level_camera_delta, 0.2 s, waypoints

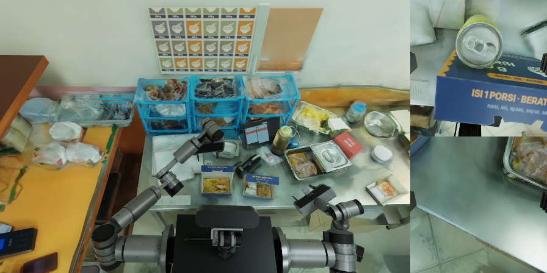R 459 1114 413, 2 83 56, 82 -33 46, 92. L -2 1097 597, 1 100 0, 99 -1 13, 92. Camera 1284, -1 83 56, 100 1 0

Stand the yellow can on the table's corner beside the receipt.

R499498502500500500500 L500516500500499500500
